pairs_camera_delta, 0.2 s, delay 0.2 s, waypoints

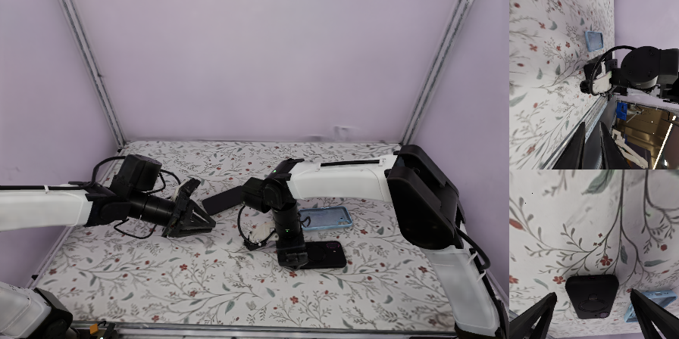R 95 206 700, 18 73 66, -4 -66 75, 94. L -105 128 620, 88 34 33, 47 -57 -67, 22. Camera 643, -1 -77 -64

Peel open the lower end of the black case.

R: position x=-2 y=+11 z=+9 rotation rx=-1.1 ry=+0.3 rz=-1.4 grip=+1 | L: position x=+0 y=+0 z=-1 rotation rx=+0.2 ry=+0.0 rz=+0.1 grip=-1
